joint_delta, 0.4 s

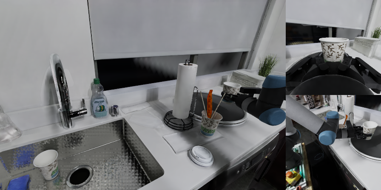R joints -213 -73 118 -40 79 -181, 631 -188 147, 93 -37 -9, -37 -93 0, 70. Camera 141 580 459, 84 -36 -41, -38 -92 4

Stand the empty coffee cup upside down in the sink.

R424305560640335484500
